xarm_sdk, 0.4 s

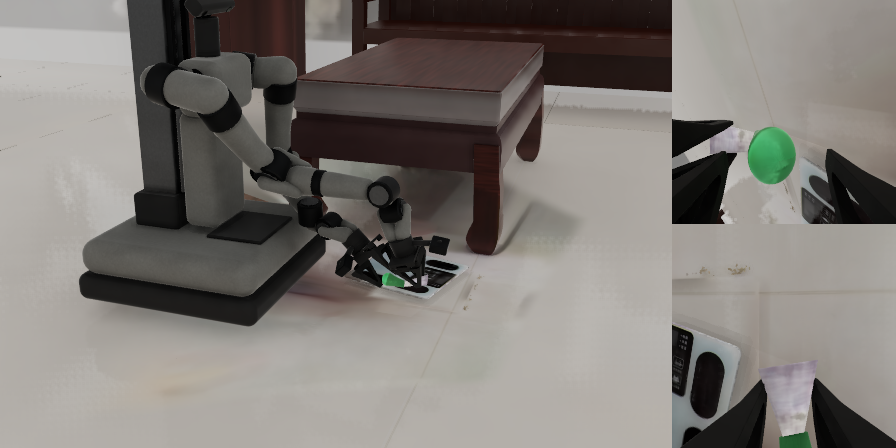R 520 9 108, 32 28 -90, 1 -96 -29, 29. L 440 7 106, 72 -5 -69, -66 24 -71, 65. Camera 890 -1667 875, -31 89 -34, 94 33 0
right.set_servo_cartesian([520.1, 9.1, 107.9, -162.3, -18.2, -5.0])
right.set_gripper_position(272)
left.set_servo_cartesian([439.5, 6.7, 106.0, -134.1, 8.0, -102.0])
left.set_gripper_position(612)

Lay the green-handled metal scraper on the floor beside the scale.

right.set_servo_cartesian([519.2, 11.5, 108.6, -161.8, -18.3, -4.6])
right.set_gripper_position(0)
left.set_servo_cartesian([441.0, 6.3, 108.2, -133.3, 7.9, -102.0])
left.set_gripper_position(619)
